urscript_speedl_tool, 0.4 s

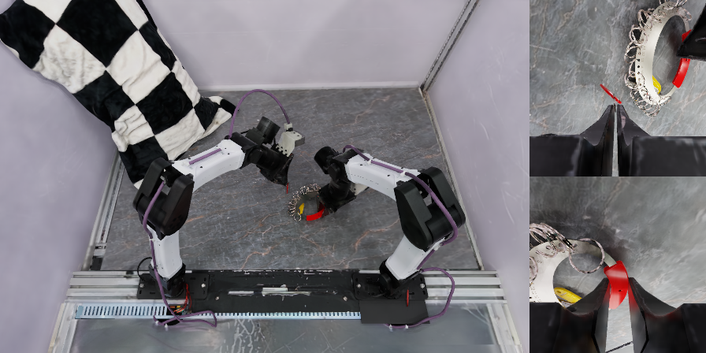R 154 932 388, 1 100 -2, 53 -2 -85, 18. L 34 872 465, 62 78 10, 54 -34 -77, 2. Camera 956, -3 88 48, 100 3 0

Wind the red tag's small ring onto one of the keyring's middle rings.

speedl(in_tool([0.000, 0.001, -0.027, 0.00, 0.00, 0.00]), a=5) # right
rq_move(255) # right
speedl(in_tool([0.000, 0.000, 0.000, 0.00, 0.00, 0.00]), a=5) # left
rq_move(255) # left
